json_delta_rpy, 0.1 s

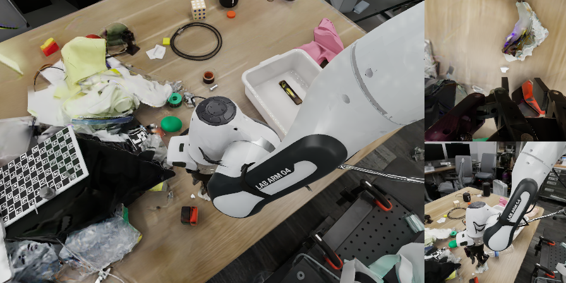R 508 291 94, -1 16 -99, -100 -5 0, 30. Camera 310 406 826, 35 -28 -89, -62 -78 0

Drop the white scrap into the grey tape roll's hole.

{"arm": {"position": {"x": -0.2, "y": 0.9, "z": -5.3}, "grip": 0.35}}
